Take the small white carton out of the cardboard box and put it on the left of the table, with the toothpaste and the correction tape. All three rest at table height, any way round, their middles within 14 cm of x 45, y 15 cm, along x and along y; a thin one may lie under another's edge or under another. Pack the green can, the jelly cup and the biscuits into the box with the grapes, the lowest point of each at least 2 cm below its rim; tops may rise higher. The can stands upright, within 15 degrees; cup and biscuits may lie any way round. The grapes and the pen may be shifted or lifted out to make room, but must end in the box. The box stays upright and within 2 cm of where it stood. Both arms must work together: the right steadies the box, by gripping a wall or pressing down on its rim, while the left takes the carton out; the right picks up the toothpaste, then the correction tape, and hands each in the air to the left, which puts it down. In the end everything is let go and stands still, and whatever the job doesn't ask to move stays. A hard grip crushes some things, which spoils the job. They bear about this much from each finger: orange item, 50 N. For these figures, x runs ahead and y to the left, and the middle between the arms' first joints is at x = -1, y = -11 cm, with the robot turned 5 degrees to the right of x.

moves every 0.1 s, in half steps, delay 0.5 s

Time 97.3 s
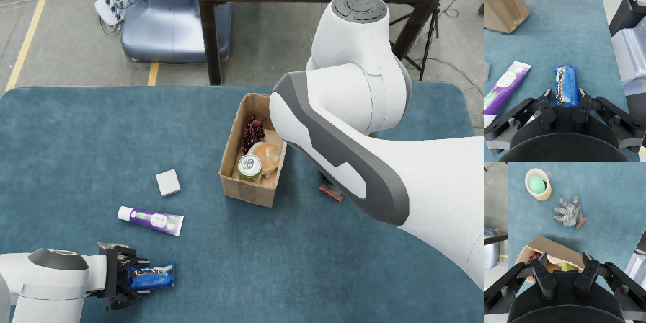C568 R542662330500600498521498402076e559559220 L443714263557582506510500401056e429555222

R570494452 L503474498
R572494449 L503454498
R580494447 L503432498
R565496453 L504434495
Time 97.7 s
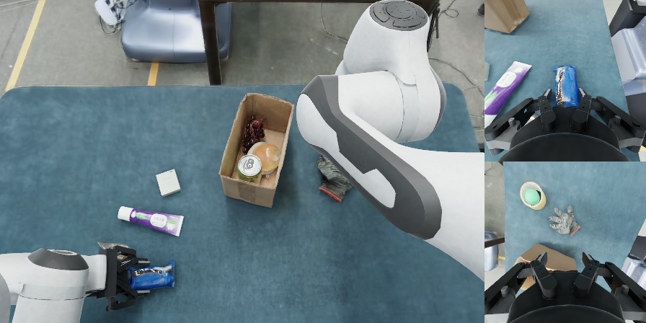C568 R554660326500600498521498402076e560556215 L443714263557582506510500401056e429555222

R560496455 L514414501501500502490
R554496457 L523402504503502505490
R554498457 L532392508504504507490
R540500464 L541390516506506510490
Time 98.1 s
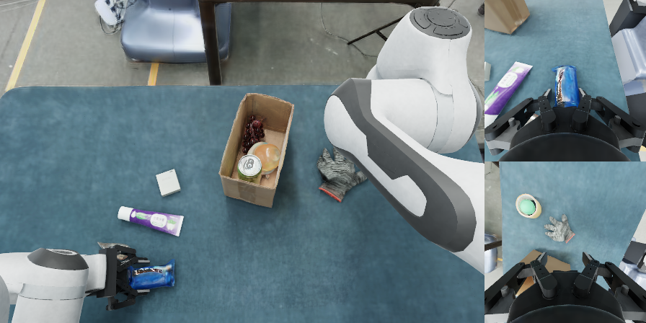C568 R563659322500600498521498402076e561555211 L443713264557582505510500401056e430554219

R523500471 L546394520506506515490
R508502477 L545400523505506518490
R499504482 L529428511503504514490
R499504482 L524432514504504516490
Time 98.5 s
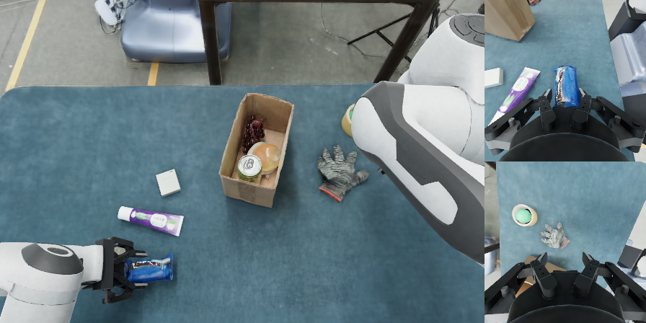C568 R572658318500600498521498402076e562553208 L445704268555583506510501400056e430551209

R499504482 L522432520503504519490
R500502484 L526426531504504520490
R500500488 L521438525505502518490
R501498493 L523434529505502518490
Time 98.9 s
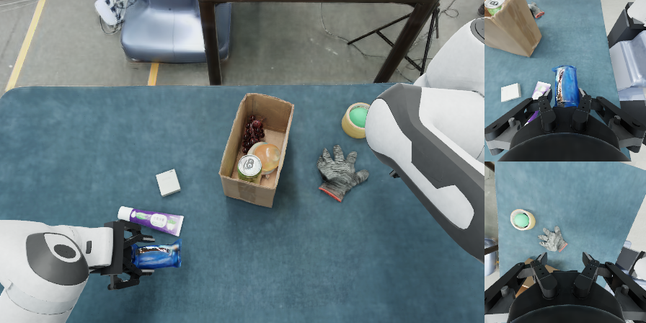C568 R575658317500600498521498402076e562553206 L452690275552585507506504400056e431549195

L523432529504504520490
L527424536505504522490
R499502503 L518438524505502518490
R500502504 L521440530505502518490
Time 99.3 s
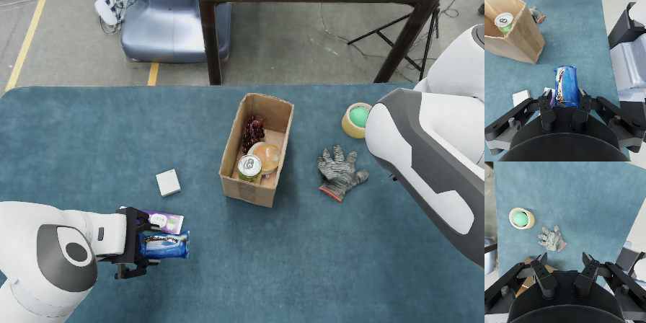C568 R575658315499600499522499402076e561552205 L457682280547588507503507400056e433548189

R500502504 L522444531503504519490
R500502504 L528440542504504520490
R500502504 L519450531502502517490
R500502504 L520458537503502519490
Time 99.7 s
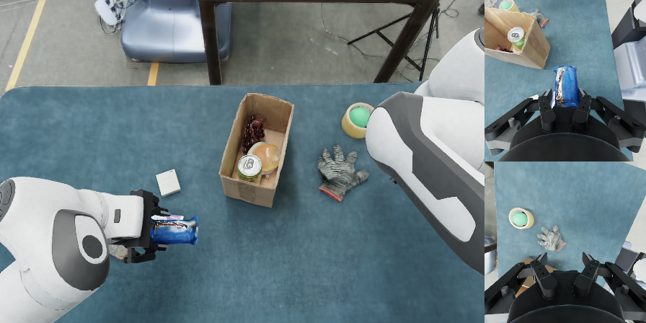C568 R575658314500600499522499403076e561552204 L464673287540591509499511401056e435549186

R500502504 L522466545503502521490
R500502504 L527468558504502523490
R500502504 L518478549502500520490
R500502504 L523488558502500520490
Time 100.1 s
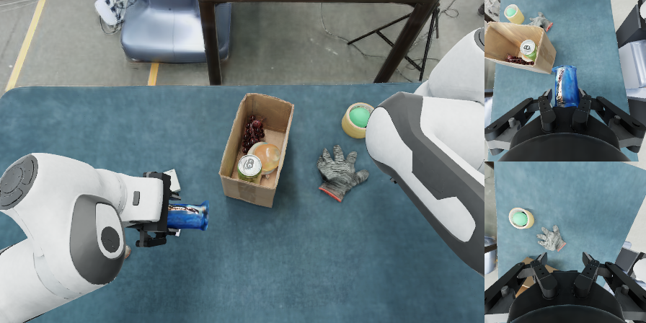C568 R575658314500600499522499403076e561552204 L469667293536593512496514401056e436549185

R500502504 L524494564502500520490
R500502504 L531494577505500522490
R500502504 L521496564505500518490
R500502504 L527496570507500517490
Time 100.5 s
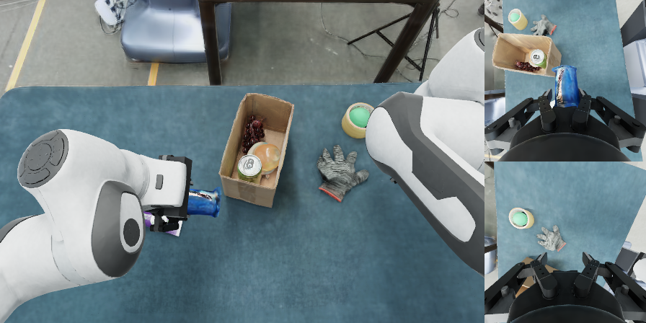C568 R575658314500600499522499403076e561552204 L476661299530594514492517402056e438549187

L529498573507500517490
L537494583509500520490
L525494566507498517490
L533494571508498514490
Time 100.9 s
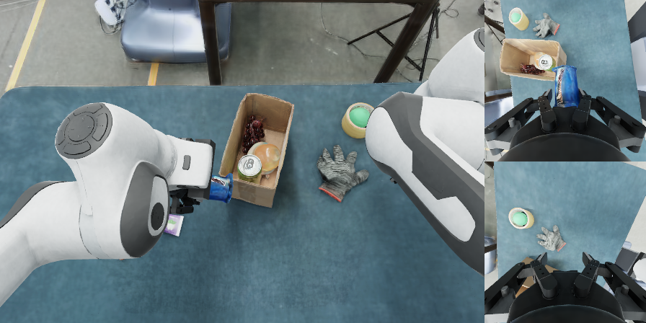C568 R575658314499600499522499403076e561552204 L483660307524596515488518402056e439549195

L533492576509500516490
L538490584511500519490
L529490569509500516490
L534490570508500514490
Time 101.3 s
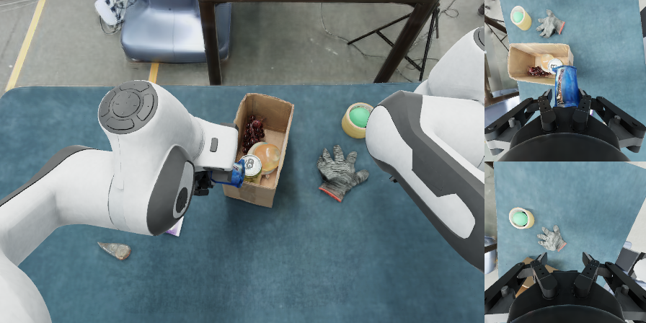C568 R575658315499600499522499403076e561552205 L489659315518597517484520403056e440550203

L535488572509500516490
L544484579511500519490
L534484561509498516490
L537484566509500516490
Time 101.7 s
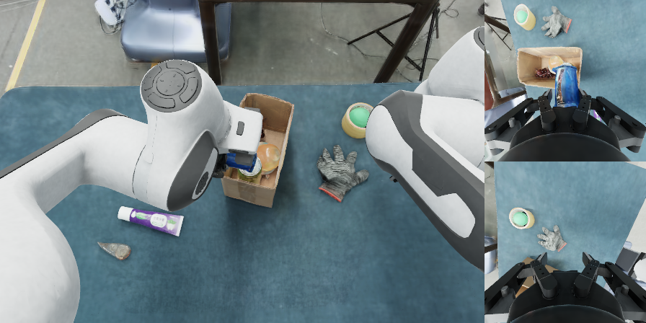C568 R575658315499600499522499403076e561552205 L496659324513597521481523405056e441552213

L532484569509500516490
L529482573510498517490
L527482570509498516490
L514484554508496514490
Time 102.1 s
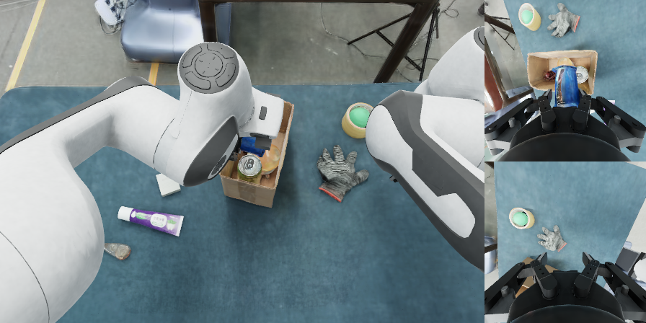C568 R575658315499600499522499403076e561552205 L504659333509597524477526406056e442556223

L508482548509496513490e521520525
L502480545509494513490e520516519
L500476541509494513490
L500476537509494511490
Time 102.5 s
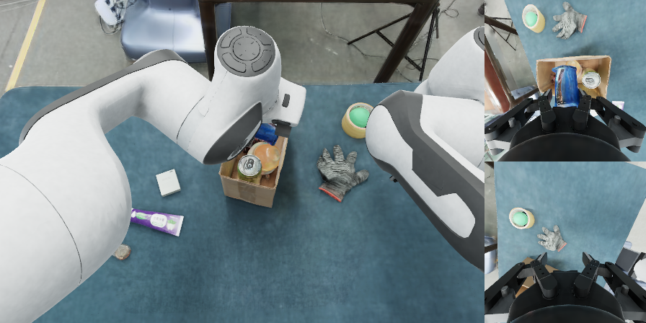C568 R575658315499600499522499403076e561552205 L510658340505596526473526407056e444560230

L497476536509494511490
L495476537509494511490
L493476536510494510490
L494476535510494510490
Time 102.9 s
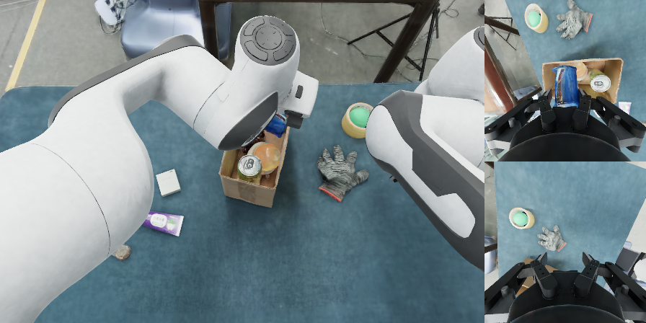C568 R575658315499600499522499403076e561552205 L514659345503596527471526408056e447564234

L491476530509494509490
L489476525508494510490
L485476522508492510490
L481476520508492510490
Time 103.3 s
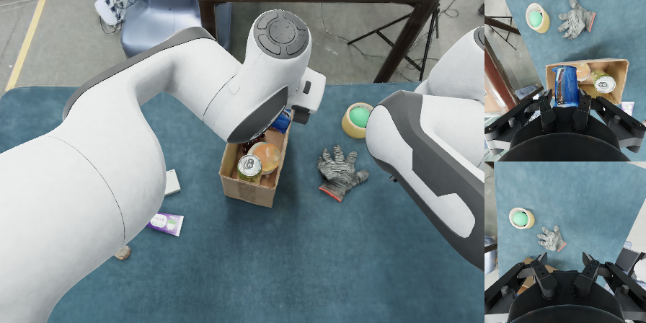C568 R575658315499600499522499403076e561552205 L516659347502596527470527408056e449565236

L481474520509492509490
L480474518508492507490
L485478515507494505490
L489484509505496504490
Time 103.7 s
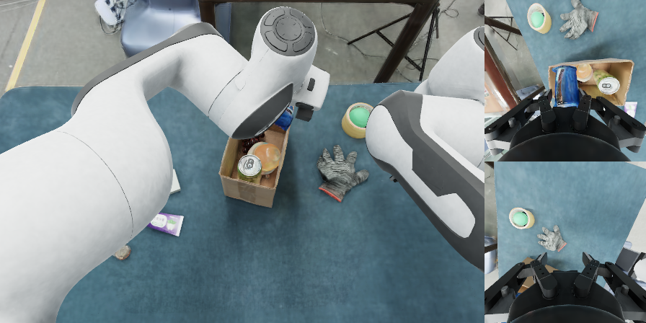C568 R575658315499600499522499403076e561552205 L517659348501596528469527409056e450566238

L492490502
L495496498
L497498495
L497500495
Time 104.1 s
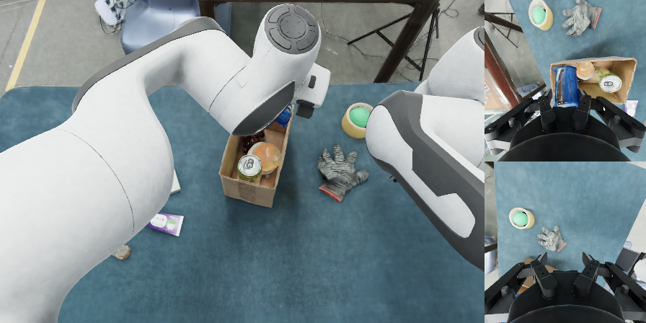C568 R575658315499600499522499403076e561552205 L516657350498595530471528409056e450567238

L497500495
L497500495
L497500495
L497500495
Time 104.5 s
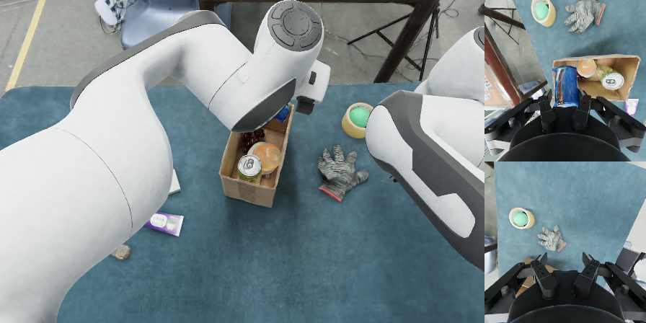C568 R575658315499600499522499403076e561552205 L515656351497595531471529409056e450567238

L497500495
L497500495
L498498497
L498498497
L498496497
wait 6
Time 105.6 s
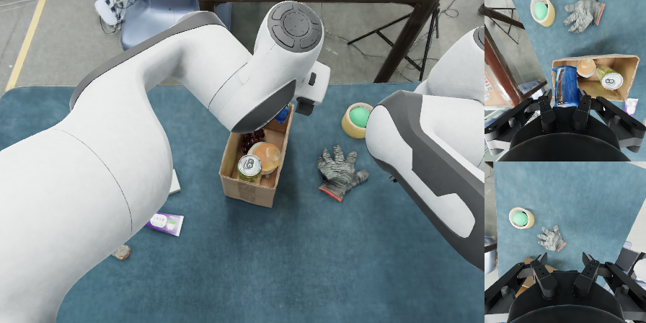C568 R575658315499600499522499403076e561552205 L515656351496595531471529409056e450566238

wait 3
L503530505
L504558507
L504586511
L507606517
L508594518
L510596522
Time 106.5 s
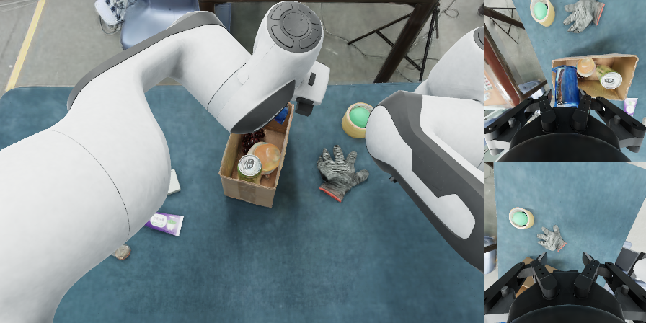C568 R575658315499600499522499403076e561552205 L514656350496595531471529409056e449566238

L511596524
L511580524
L512586521
L513592523
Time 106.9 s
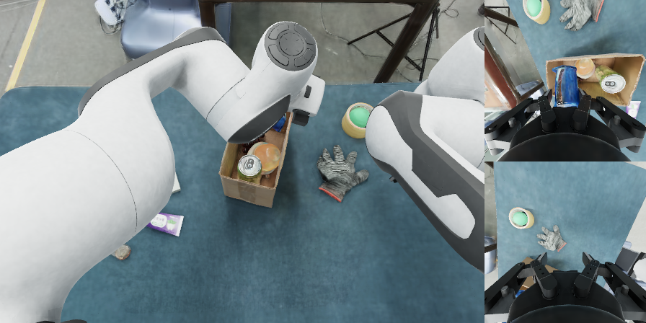C568 R575658315499600499522499403076e561552205 L514667350496595530471528409056e450568240

L514580522
L514576522
L514568522
L514560524
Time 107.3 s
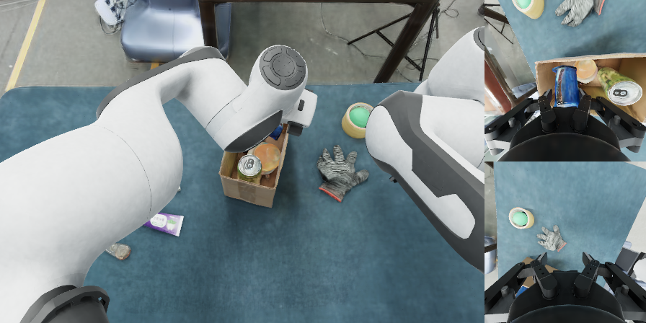C568 R575658315499600499522499403076e561552205 L513679351497595530471528408056e451573245

L512560521
L511566519
L511566519
L512554518
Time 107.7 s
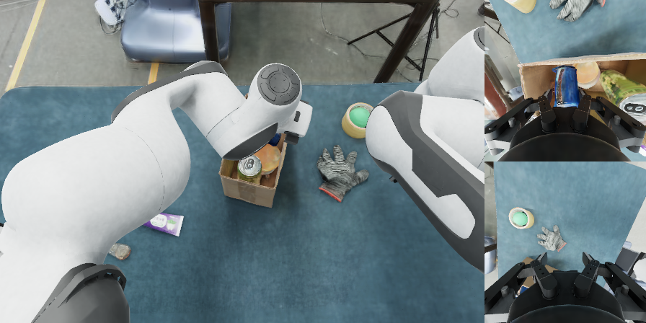C568 R575658315499600499522499403076e561552205 L514688351498595530471528408056e452577248

L510544515
L509534513
L509528511
L509526511502500503514
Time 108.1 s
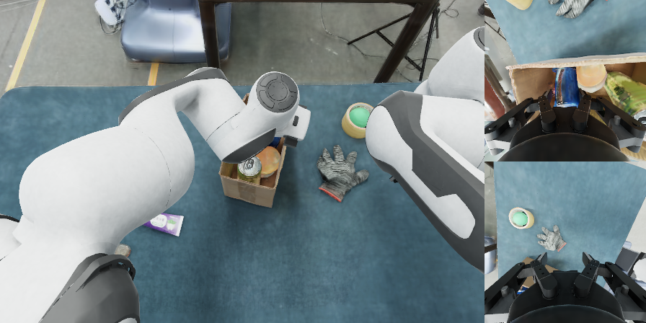C568 R575658315499600499522499403076e561552205 L514693352498595531472529409056e453579250

L509526511502500503508
L509524511501500502508
L508516510
L505504513
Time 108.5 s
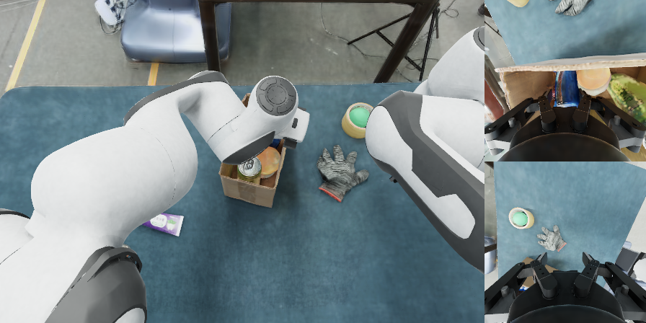C568 R575658315499600499522499403076e561552205 L514696352498595531472529409056e454581251

L503496510
L503494505
L501494502
L500494500
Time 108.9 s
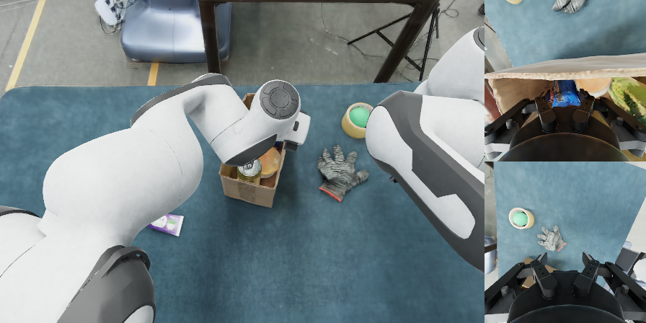C568 R575658315499600499522499403076e561552205 L515699353496595531471528409064e455583252

L499496498
L499496498
L498496497
L498496497
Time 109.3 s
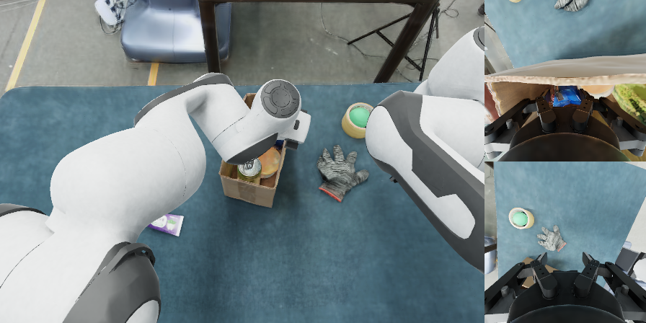C568 R575658315499600499522499403076e561552205 L515699354497595531471529409064e456584253

L498496497
L498476497
L498454497
L498420497
L496394493
L491366489
L490352485495500503500
L489348467492500502500
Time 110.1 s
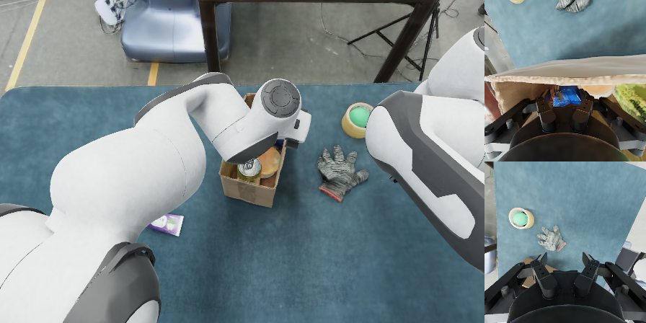C568 R575658315499600499522499403076e561552205 L516698355497595532471530409064e455583252

L488352449491502500500
L491376434491504500500
L488398424489504501500
L486442433489504501500
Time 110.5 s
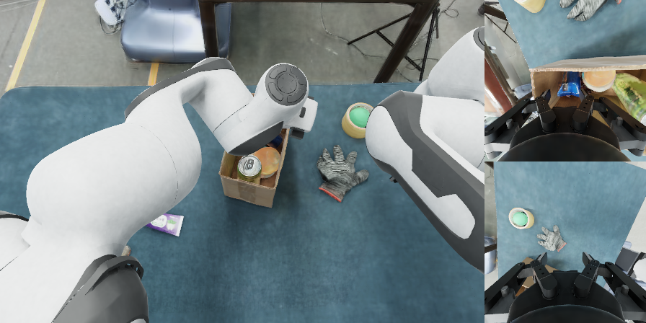C568 R575658315499600499522499403076e561552205 L517682357497594535472533410064e454578248

L483476445488504500500
L484500459488504500500
L484510468488504500500
L486510471488504500500
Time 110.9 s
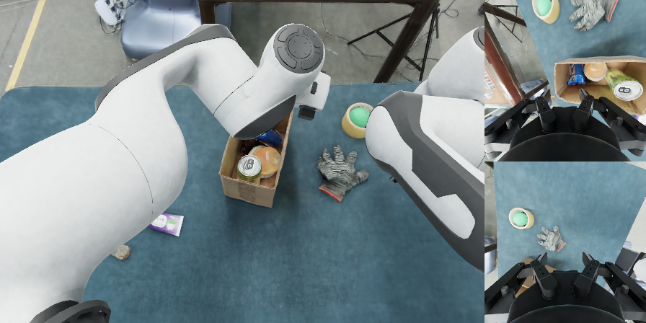C568 R575658315499600499522499403076e561552205 L517659353496593536473534410064e451569240

L490506474490504499500
L492500477491504500500
L492496482
L496494489
